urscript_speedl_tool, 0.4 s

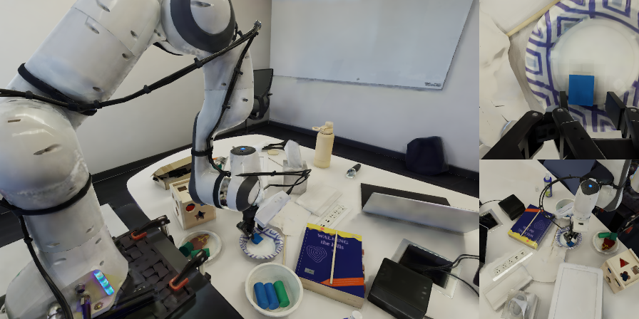R 45 595 628, 13 98 13, -69 18 -70, 44. Camera 650, -1 44 90, 100 2 0

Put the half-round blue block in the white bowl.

speedl(in_tool([-0.001, 0.000, 0.032, 0.01, -0.02, 0.00]), a=5)
rq_move(128)
